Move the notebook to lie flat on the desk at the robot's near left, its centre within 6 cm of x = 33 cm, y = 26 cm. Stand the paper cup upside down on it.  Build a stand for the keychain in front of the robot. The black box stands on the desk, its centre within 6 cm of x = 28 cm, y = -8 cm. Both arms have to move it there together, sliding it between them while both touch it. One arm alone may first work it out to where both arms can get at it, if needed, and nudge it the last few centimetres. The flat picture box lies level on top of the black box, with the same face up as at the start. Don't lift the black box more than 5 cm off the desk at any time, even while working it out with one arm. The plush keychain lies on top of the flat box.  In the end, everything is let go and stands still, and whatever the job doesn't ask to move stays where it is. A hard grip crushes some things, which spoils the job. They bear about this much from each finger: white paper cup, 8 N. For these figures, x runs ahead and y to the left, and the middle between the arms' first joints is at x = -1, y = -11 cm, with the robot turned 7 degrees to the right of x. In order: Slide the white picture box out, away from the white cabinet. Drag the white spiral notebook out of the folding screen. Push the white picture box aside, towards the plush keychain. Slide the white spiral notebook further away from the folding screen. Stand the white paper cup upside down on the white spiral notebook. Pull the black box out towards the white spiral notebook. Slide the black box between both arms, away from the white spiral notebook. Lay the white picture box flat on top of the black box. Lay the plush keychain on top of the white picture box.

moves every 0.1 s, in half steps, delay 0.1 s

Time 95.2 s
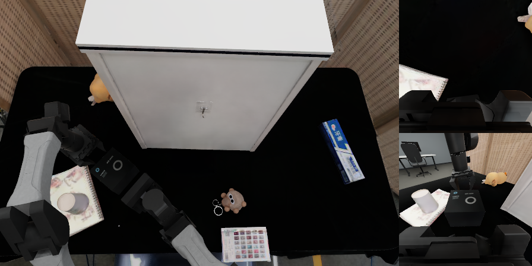C568 R453717285428542555561500579051 L420715312509599514560484579050

L501508498
L503508497
L503510497
L504512493
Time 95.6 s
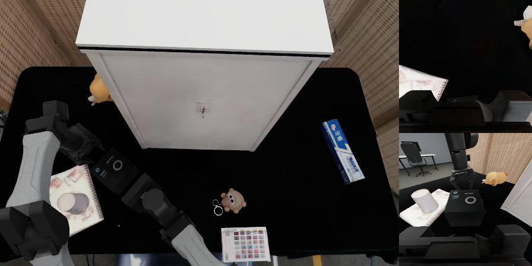C568 R453716285428542555561500579051 L419715312509599514560483578050

L504512493
L504510493
L502506494
L501502496
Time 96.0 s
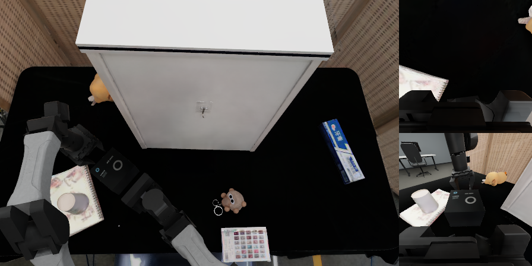C568 R452716285428542555561500579051 L419716312509599512560485579050

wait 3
R495498505 L505502497
R488498507 L508502494
R480498513 L514502487
R474502514 L519500484
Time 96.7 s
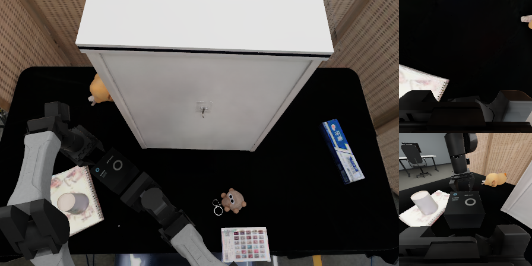C568 R451715287428541556561500579051 L420718310509599510560486579050

R474508514 L520492487504502501500
R474510512 L522478495510502501500
R481514510 L522466504514502502500
R486514507497502495500 L521464507516500502500
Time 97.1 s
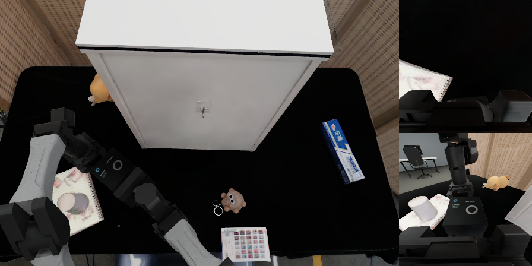C568 R445714290427540555560500580051 L422721306510599505561490579050

R493510502497502495500 L519468507514498502500
R498510499 L522474504512498501500
R503510495 L528478497508498500500
R506508491 L534478490506500500500
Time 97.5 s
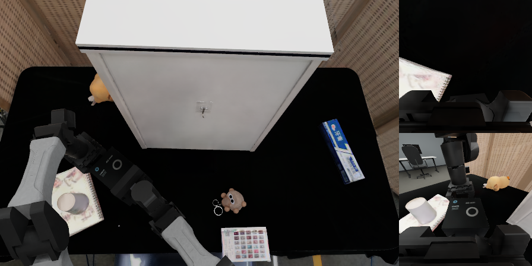C568 R445714291427541556561500579051 L422720306508599510559487579050

R514508487499498498500 L542478482
R522508481 L550480476503500497500
R532508473 L560480466502500494500
R539500471501496498500 L568480462500500492500
